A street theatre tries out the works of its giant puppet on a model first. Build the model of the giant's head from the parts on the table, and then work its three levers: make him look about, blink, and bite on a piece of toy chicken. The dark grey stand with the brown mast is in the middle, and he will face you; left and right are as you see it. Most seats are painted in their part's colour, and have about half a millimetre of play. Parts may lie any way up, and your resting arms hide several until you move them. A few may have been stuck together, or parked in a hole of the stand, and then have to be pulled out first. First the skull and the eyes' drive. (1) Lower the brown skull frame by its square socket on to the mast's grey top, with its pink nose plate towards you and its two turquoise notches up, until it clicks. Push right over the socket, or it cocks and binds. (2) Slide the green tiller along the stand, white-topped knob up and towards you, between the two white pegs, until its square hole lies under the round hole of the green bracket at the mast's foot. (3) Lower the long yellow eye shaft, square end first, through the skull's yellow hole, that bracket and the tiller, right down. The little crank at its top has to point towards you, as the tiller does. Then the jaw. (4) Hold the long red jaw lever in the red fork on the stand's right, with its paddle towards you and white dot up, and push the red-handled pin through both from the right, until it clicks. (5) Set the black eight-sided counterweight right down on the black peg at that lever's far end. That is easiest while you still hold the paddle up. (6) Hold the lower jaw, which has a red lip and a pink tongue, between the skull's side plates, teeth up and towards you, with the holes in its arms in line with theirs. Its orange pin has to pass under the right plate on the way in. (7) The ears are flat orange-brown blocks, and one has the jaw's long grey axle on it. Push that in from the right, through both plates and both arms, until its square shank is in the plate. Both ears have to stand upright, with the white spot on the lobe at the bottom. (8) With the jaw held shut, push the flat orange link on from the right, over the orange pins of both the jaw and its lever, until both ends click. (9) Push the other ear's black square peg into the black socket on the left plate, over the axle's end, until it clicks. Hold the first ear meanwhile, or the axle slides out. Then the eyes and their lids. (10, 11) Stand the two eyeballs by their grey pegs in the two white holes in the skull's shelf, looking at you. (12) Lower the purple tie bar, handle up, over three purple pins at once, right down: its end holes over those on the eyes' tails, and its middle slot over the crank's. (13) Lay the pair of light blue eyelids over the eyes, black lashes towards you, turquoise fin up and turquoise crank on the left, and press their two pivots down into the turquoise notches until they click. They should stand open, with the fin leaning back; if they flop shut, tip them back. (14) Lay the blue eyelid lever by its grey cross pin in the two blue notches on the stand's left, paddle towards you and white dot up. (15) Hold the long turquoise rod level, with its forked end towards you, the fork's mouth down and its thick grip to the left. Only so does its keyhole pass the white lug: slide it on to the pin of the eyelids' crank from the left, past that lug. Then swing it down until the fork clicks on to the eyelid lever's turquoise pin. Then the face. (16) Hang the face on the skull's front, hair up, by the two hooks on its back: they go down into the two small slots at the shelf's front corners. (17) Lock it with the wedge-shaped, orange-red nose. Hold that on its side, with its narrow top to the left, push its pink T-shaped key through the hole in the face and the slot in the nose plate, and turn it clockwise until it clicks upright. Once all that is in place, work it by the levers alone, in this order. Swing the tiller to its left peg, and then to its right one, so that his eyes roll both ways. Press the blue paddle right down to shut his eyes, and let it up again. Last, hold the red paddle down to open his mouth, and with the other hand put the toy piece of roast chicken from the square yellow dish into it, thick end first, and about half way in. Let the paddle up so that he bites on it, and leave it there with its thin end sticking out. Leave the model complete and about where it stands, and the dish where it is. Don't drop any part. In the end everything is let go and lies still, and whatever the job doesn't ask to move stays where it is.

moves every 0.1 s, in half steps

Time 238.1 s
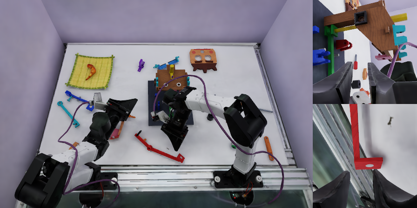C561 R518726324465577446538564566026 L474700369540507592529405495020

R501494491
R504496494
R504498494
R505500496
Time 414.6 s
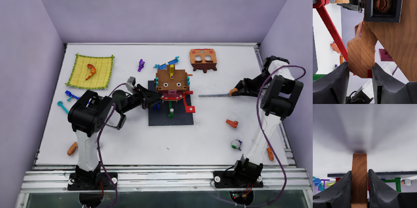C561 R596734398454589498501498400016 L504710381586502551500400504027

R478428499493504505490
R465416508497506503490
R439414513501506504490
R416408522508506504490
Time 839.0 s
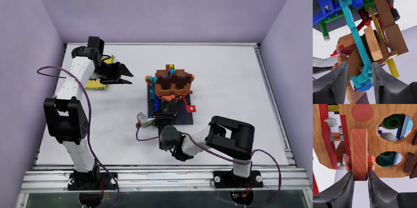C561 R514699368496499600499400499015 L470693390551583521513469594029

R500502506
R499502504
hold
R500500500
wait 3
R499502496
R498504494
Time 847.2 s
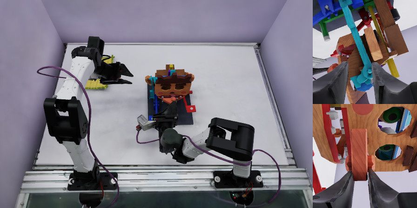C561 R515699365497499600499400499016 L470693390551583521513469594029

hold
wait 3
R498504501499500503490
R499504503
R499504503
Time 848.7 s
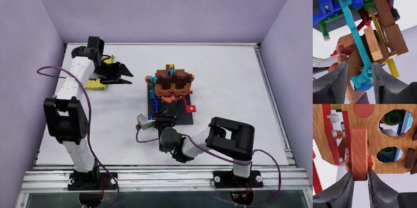C561 R514700366496499600500400499016 L470693390551583521513469594029

R498500507
R498498507
R500498506
R499500504
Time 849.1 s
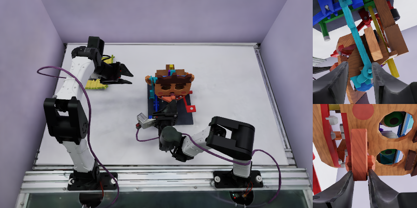C561 R514700367496499600500400499016 L470693390551583521513469594029

hold
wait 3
R499500503
R499500504
R500500506
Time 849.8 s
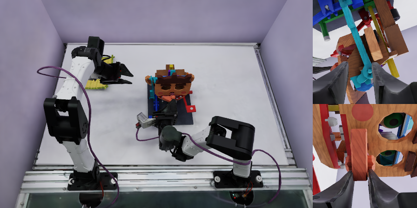C561 R514700367496499600501400499016 L470693390551583521513469594029

R499502504
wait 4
R499502503
R499502504
R500502506
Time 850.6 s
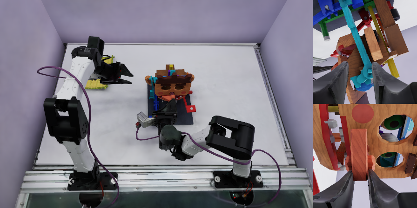C561 R514700368496499600500400499016 L470693390551583521513469594029

R502502506
R501500504
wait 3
R501500502
R499500504
R500500506
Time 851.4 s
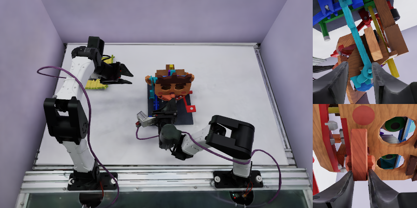C561 R514700369496499600500400499016 L470693390551583521513469594029

R501500508
R501502504
hold
hold
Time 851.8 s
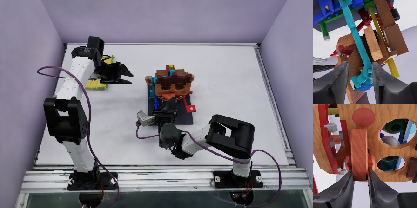C561 R514700370496499600500400499016 L470693390551583521513469594029

hold
R501500504
R501500510
R500500513
R499500515
R499500509
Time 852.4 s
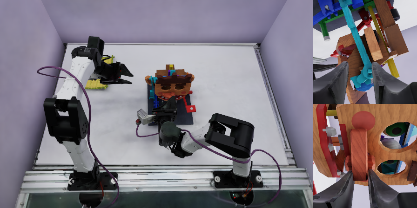C561 R514700371496499600501400499016 L470693390551583521513469594029

R499500504
R500500500
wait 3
R500502500500500517490
R500504500498500535490
R500504500498500547490
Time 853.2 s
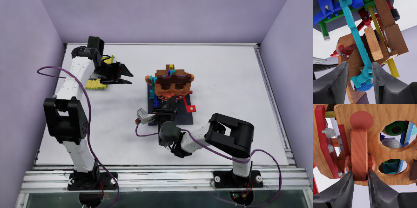C561 R514700371497499600507400499015 L470693390551583521513469594029

R500502500498498554490
R502502499497498556490
R502502499497498556490
R502502499497498556490
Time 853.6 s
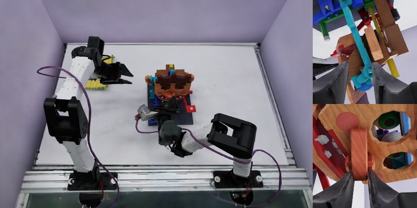C561 R514700371497498600533406499015 L470693390551583521513469594029

R502502499496498554490
R503502501496496554490
R503502501496496554490
R503502501496496554490
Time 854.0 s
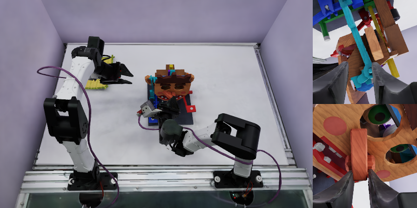C561 R514699371498498600556417500015 L470693390551583521513469594029

R504504501496496554490
R504504501496496554490
R504504501498494554490
R506504500498494554490
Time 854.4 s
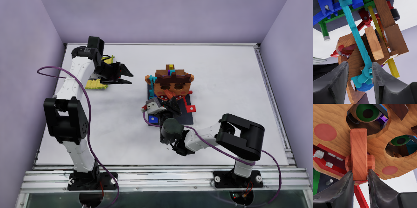C561 R513699372499498600575434500016 L470693390551583521513469594029

R506504500498494554490
R506504500498492554490
R506504500498492554490
R506504500498492554490
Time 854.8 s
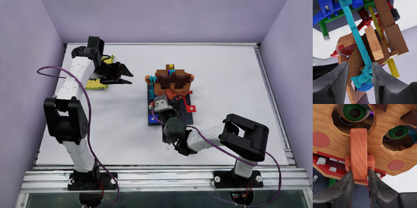C561 R514699372499498600590455500016 L470693390551583521513469594029

R506504500498494554490
R506504500497494552490
R506504500499494549490
R508504499499494549490
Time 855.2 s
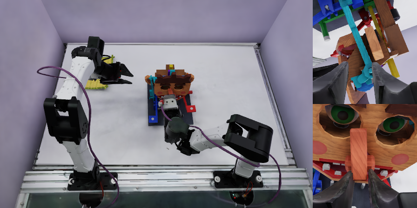C561 R514699372500498600598479500016 L470693390551583521513469594029

R508504499499492549490
R510504499498492543490
R511504500498494535490
R510504499499496522490
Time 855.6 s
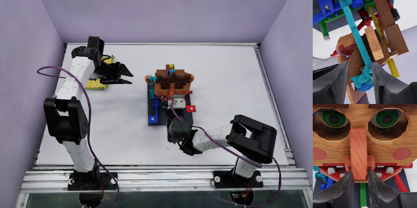C561 R514699372499498600600499501016 L470693390551583521513469594029

R508504499498496513490
R508504499500496506490
R508504499
R508504499
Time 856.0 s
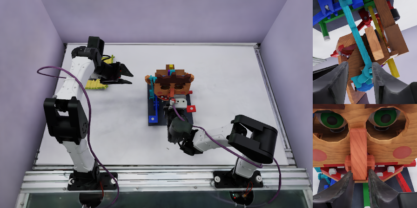C561 R514699372499498600600503501016 L470693390551583521513469594029

R508504499
R508504499
R508504499
R506502498500498500490
R501500497500500500490
R503500497
R500500500
hold
R501500497
R501500496
R502500493
R502500493
R502500493
R503500490
R503500490
R505500490
R505500490
R507500489
R500500500
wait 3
R499500496500500500518
R499500496500500500518
R499500498500500500517
hold
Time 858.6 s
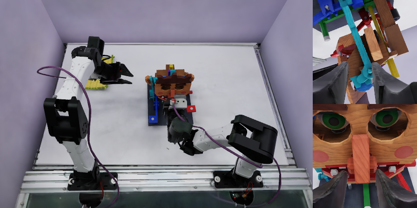C561 R514699372499498600600503501032 L470693390551583521513469594029

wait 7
R505502477500502500500
R509504454499506498500
R505520432495502491500
R507536419489498483500
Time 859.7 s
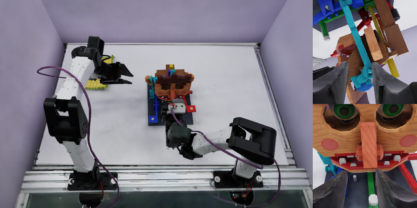C561 R511699365497499600600502503032 L470693390551583521513469594029

R515526424483490483500
R520508431481484488500
R522494448479478501500
R519502459477474508500
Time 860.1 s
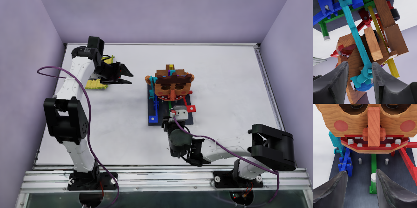C561 R512696356489505599599505510032 L470693390551583521513469594029

R521554488476478498467
R525596510476484487467
R527620528478490480478
R527604528481494483500
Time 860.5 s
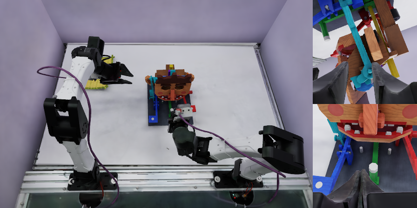C561 R514704357483514597598505517000 L470693390551583521513469594029

R523588524485494486500
R519568517487494494500
R521562518490496495500
R521556516490498497500
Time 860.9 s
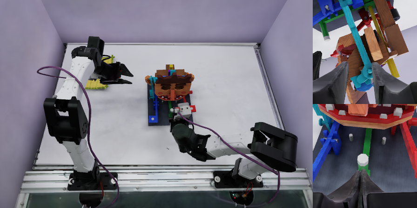C561 R517714361482521596598500518000 L470693390551583521513469594029

R517542513494498500500
R516532509
R517528507496498501500
R517528507
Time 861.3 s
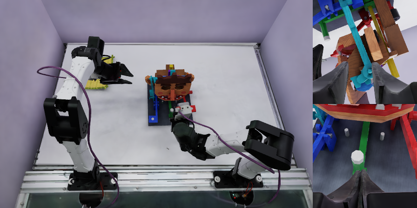C561 R518717362481523595598500519000 L470693390551583521513469594029

R519526506496500499500
R519528506
R521528505
R518524504
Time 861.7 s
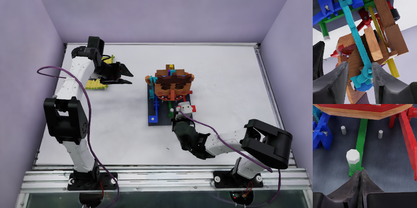C561 R519719363481525595598501519000 L470693390551583521513469594029

R515518501
R513510500
R513510500
R513510500
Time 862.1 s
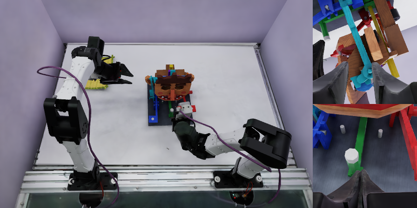C561 R519720364481525595598501519000 L470693390551583521513469594029

R515510499
R513510500
R508506499
hold
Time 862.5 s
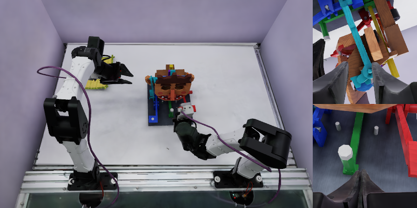C561 R521722363482525595598500519000 L470693390551583521513469594029

hold
hold
R501502508
R500502517
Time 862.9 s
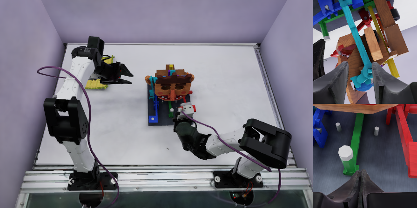C561 R521722364481525595598501519000 L470693390551583521513469594029

R499506526
R495504527
R488500526
R484490521
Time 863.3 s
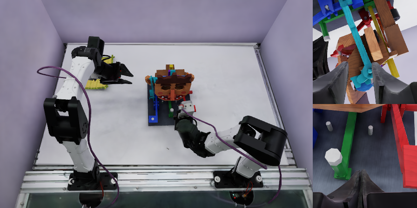C561 R523725367483527595598500517000 L470693390551583521513469594029

R482486521
R481482524
R480484528
R480482528
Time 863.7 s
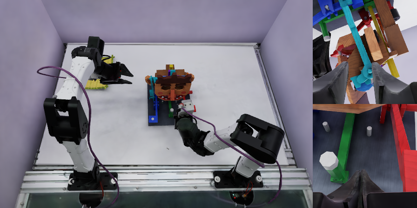C561 R523726368483528595598500518000 L470693390551583521513469594029

R480478522
R480476516
R479474514
R481476511
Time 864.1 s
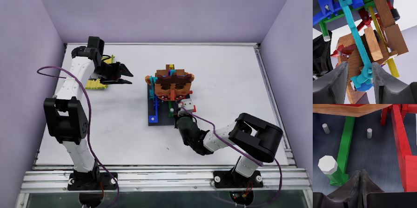C561 R522727370483528594598500518000 L470693390551583521513469594029

R481476513
R484480510
R491488505
R496496501
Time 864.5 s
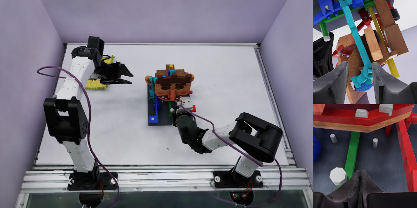C561 R520724371482525595598501519000 L470693390551583521513469594029

hold
R489500498499496498500
R479502495499490498500
R472502493499488498500
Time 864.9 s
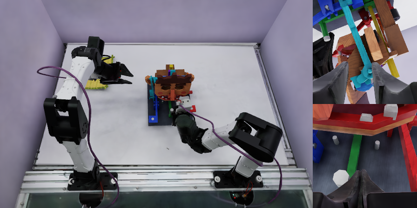C561 R519723371480525595598501520000 L470693390551583521513469594029

R468504493499486498500
R466502493499486498500
R461500493500484500500
R461498491500484500500
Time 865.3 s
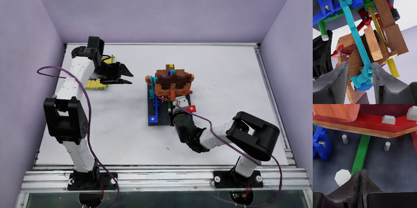C561 R516724372476526594597500525000 L470693390551583521513469594029

R461498491499484503500
R459498491499482503500
R459498493501482502500
R459500493500482500500
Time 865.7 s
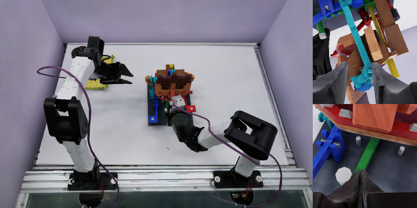C561 R511724371470526592595500531000 L470693390551583521513469594029

R462500495500484500500
R468498494501488502500
R471496496501488502500
R473498495501488502500
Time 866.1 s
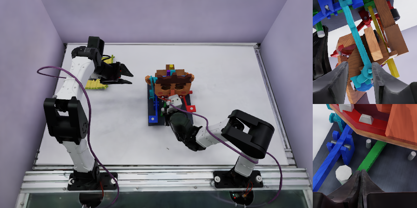C561 R508724372465526590593499536000 L470693390551583521513469594029

R473496495501488502500
R471494497501490502500
R472494499501490502500
R477494500501492502500
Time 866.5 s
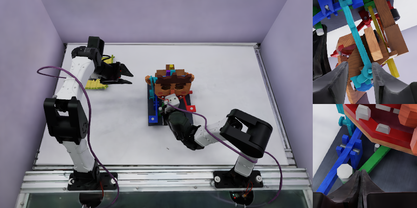C561 R505724372462526589592499539000 L470693390551583521513469594029

R484498497499492503500
R490500495
R490498495
R487500494
R487500492
R489500493
R490500495
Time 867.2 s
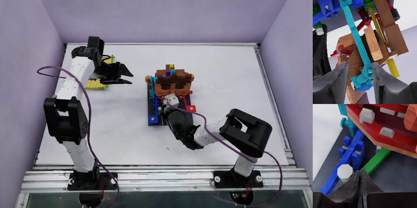C561 R504723372462526589592499540000 L470693390551583521513469594029

R492500496
R492498496
R492498496
R492498496
R492498496
R492498496
R494498496
R501500496500502500500
R509500495500504500500
R510500492
R512500487
R515498484500506500500
R517498481498506501500
R525498470497508499500
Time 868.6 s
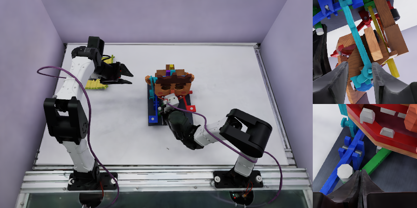C561 R504723372461526588592499540000 L470693390551583521513469594029

R534500458497508497500
R536494451497510497500
R537492450497514497500
R525486470499520496500
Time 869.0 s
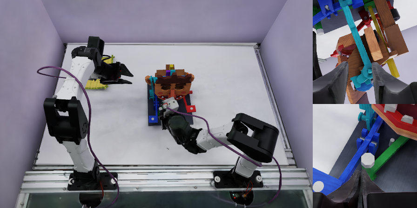C561 R501720365456526586589503545000 L470693390551583521513469594029

R527488492500528494500
R526494512501534491500
R521490522502536495500
R521494524502534495500
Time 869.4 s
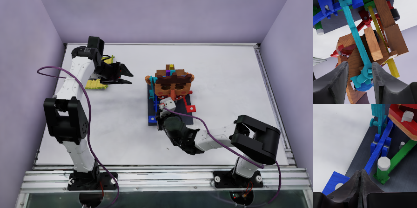C561 R497716363457525587590505543000 L470693390551583521513469594029

R529510521501532491500
R535522521502532487500
R533522522502530487500
R533522522502530489500
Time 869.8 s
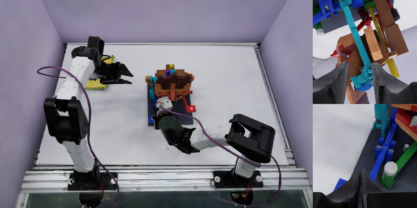C561 R495717364460526588592505540000 L470693390551583521513469594029

R532520523502528489500
R537516521503528490500
R540514517503526490500
R544512516503526490500
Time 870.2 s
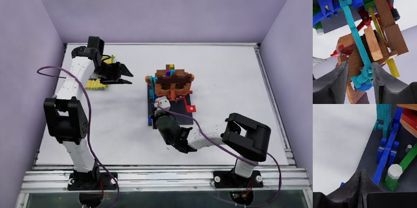C561 R493718365462526589592505538000 L470693390551583521513469594029

R546512515505524490500
R543512514505524490500
R543512514505524490500
R543510514503522490500
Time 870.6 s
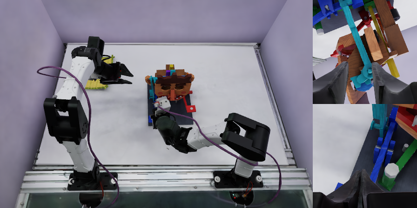C561 R495718366465526590593504536000 L470693390551583521513469594029

R538506512503520490500
R533506509502516493500
R526504508502512495500
R518502504501508497500
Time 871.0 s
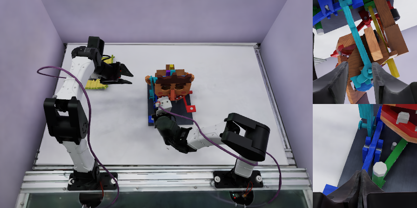C561 R498719367471526592595501530000 L470693390551583521513469594029

R511502502
R508504499
R504504499
R501504497
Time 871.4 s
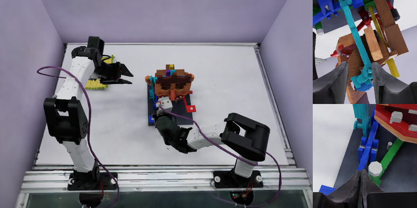C561 R499719367473525593596500528000 L470693390551583521513469594029

hold
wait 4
R496502506
R496504512501500502500
R492506520
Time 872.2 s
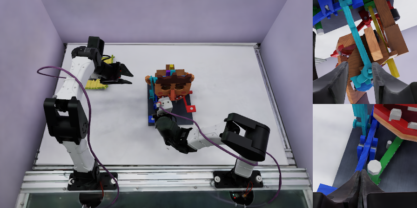C561 R499719367473526593596500528000 L470693390551583521513469594029

R490508525
R487508530
R482498526
R477490525504498505500
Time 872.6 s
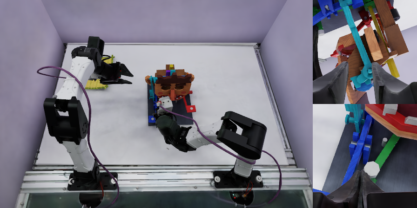C561 R501723369475528592596498527000 L470693390551583521513469594029

R473484527505498507500
R474482533505500507500
R475482530505498507500
R473478527505498507500
